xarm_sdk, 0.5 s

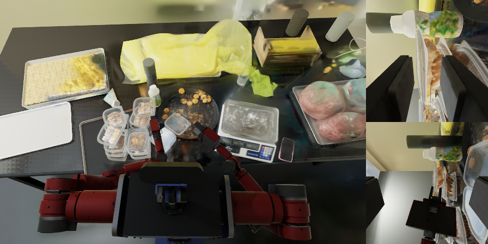R 461 -104 190, 71 71 -1, -1 -1 -100, 78. L 536 151 149, 95 25 -21, -20 -6 -98, 24. Camera -106 -25 1313, 47 0 -88, 1 -100 0
right.set_servo_cartesian([461.3, -104.3, 190.3, -90.7, -0.1, -45.1])
right.set_gripper_position(850)
left.set_servo_cartesian([535.8, 150.8, 149.2, -102.1, -0.2, -75.2])
left.set_gripper_position(257)

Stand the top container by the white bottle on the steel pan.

right.set_servo_cartesian([461.3, -104.4, 190.2, -90.7, -0.2, -45.1])
right.set_gripper_position(842)
left.set_servo_cartesian([561.6, 158.2, 144.2, -102.5, 0.0, -75.1])
left.set_gripper_position(187)
